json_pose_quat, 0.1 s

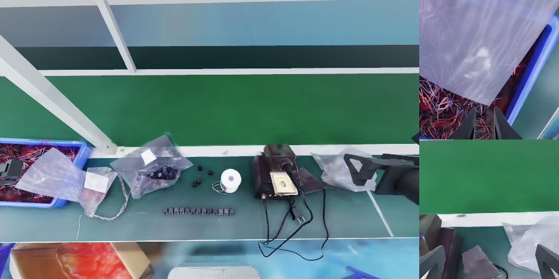R 470 -360 257, 83 -1 -56, -2 -100 -1, 89. L 460 613 146, 16 9 -98, -97 -16 -17, 18. Camera 305 23 605, 54 0 -84, -1 -100 0
{"right": {"position": [0.470, -0.360, 0.257], "rotation": [0.002, 0.884, -0.012, 0.467], "gripper": 0.089}, "left": {"position": [0.460, 0.613, 0.146], "rotation": [0.084, -0.760, 0.644, -0.032], "gripper": 0.018}}

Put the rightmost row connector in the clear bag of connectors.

{"right": {"position": [0.469, -0.357, 0.256], "rotation": [0.006, 0.884, -0.011, 0.467], "gripper": 0.090}, "left": {"position": [0.449, 0.543, 0.147], "rotation": [0.074, -0.752, 0.654, -0.030], "gripper": 0.024}}
